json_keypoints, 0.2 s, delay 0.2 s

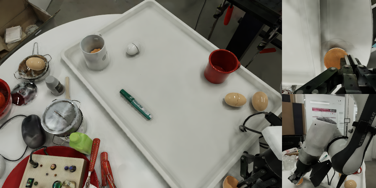R 640 305 38, 51 2 -86, -3 100 0, 5. Camera 841 148 596, -30 -34 -89, -74 67 0
{"arm": {"points": [579.7, 302.9, 141.4, 640.8, 292.3, 38.0, 640.0, 317.1, 37.9]}}

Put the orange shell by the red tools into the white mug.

{"arm": {"points": [579.8, 294.6, 187.2, 639.2, 286.1, 82.8, 638.6, 306.1, 82.7]}}
